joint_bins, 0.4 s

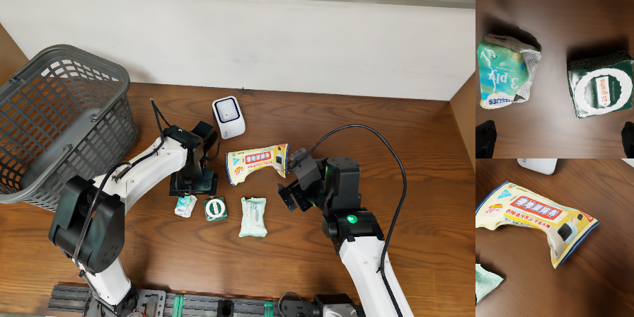R joints 6 62 42 -22 -16 -29, 316 -166 188, 69 34 -64, 59 -78 22, 98. L joints -26 106 79 -67 6 -28, 283 95 95, -11 -6 -99, 5 -100 5, 78. Camera 1 -30 847, 48 2 -88, 7 -100 1

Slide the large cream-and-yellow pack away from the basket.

137 190 197 78 129 83 255 137 108 114 131 117 162 201
